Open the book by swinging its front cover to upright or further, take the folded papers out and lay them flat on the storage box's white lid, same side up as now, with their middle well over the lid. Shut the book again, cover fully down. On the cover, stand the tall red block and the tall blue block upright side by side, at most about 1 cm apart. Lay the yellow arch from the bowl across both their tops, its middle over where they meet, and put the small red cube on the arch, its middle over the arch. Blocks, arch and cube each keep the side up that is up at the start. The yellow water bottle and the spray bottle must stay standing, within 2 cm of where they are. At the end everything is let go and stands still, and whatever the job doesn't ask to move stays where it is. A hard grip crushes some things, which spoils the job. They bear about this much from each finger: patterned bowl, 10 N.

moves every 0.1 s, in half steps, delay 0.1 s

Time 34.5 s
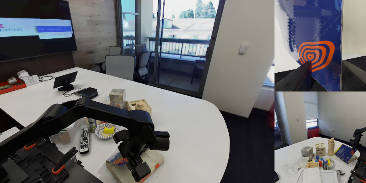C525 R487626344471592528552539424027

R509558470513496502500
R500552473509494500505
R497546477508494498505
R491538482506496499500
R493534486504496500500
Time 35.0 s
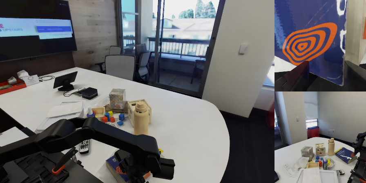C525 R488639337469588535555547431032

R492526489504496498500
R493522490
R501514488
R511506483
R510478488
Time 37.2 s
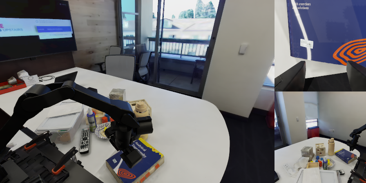C525 R479624357489597520565522427038

R459488625493502474505
R457490626496502475500
R459492625500506475505
R457496626503508476500
R459498625509510477505
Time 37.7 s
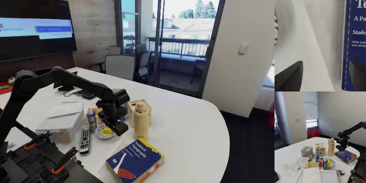C525 R469622389511598515566504425044

R457498626511510478500
R458502628514512479505
R458504628518514482500
R458508628519516484505
R457510626519518485500
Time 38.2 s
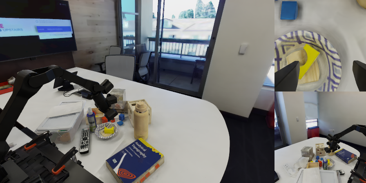C525 R457623424531592524558502419051

R459514625523520488500
R457518626524520490500
R464524609520518494500
R468530594514518497500
R479530563507512501500
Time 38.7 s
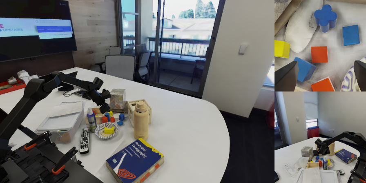C525 R448628451543585532546511412052

R489530535500508500500
R496516513
R499506503
hold
hold
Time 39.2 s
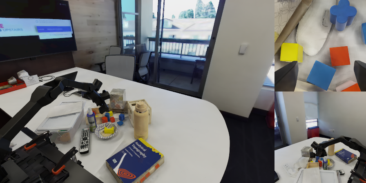C525 R446632457544584531541511410052

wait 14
R502516504
R505528509501502502500
R503540510500504500500
R503542510500506500500
R499540507
R497538506
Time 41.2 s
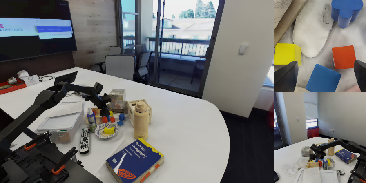C525 R447640459545584529539511408052

R496532502
R496528502
R498516501500500500460
R498508501500500500460
R498504501500500500461
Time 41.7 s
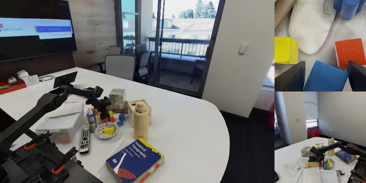C525 R446646459545584529538511408033

R497504499500500500474
R500502500500500500474
R499504498500500500474
R499480498
R499458498
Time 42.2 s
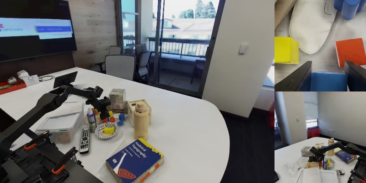C525 R446646459545584530538511408026

R509426495504500498490
R517400493510502497490
R536408456512508496490
R553424425512510494490
R561450401507512492490
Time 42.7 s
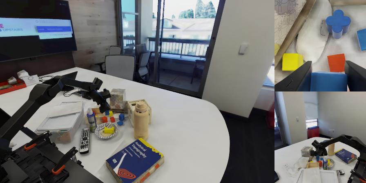C525 R450627454548582533536516408026

R562464393503512494490
R559476388502512495490
R558482386500512496490
R559490384495514496490
R556494383495516496490
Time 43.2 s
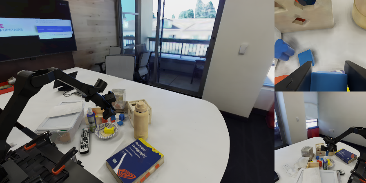C525 R465620427555578528526516405026

R556500383496516497490
R556504383495516498490
R554508384493518499490
R553512382493520499490
R552518383492522502490
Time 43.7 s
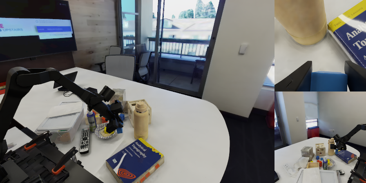C525 R479621397560579516512511401026

R553524385491522505490
R548532394492522506490
R543542401492522511490
R527542434492516511490
R516536465494510510490
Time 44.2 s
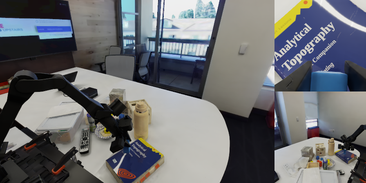C525 R491629370556583499492504400026

R506518490498504505490
R503504496
hold
hold
hold
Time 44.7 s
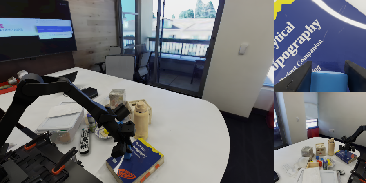C525 R492633367553585495489501401026

R500502500499496498505
R498506501
R498508501499494498500
R499508503
R498510501
R500508500
